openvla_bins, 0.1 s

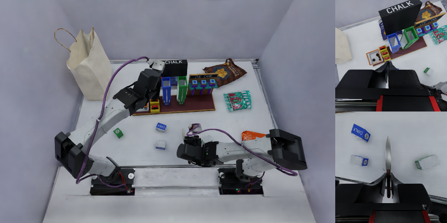R 97 181 925, -21 -23 95, 98 -5 20, 12. L -52 -101 847, 23 -43 87, 96 25 -14, 0. Camera 954, 0 -49 -87

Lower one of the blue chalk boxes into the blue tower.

124 123 125 125 119 138 0 128 128 128 127 128 128 0
